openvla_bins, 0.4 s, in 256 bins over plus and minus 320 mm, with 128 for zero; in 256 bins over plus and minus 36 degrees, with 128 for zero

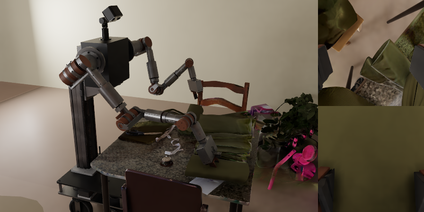R 284 302 1531, 46 87 14, -37 33 -87, 42. L 297 -61 2345, 26 93 25, 33 16 -93, 72. Camera 900, 0 -94 -34

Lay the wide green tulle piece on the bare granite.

126 118 118 126 126 113 0 128 128 128 128 128 128 255
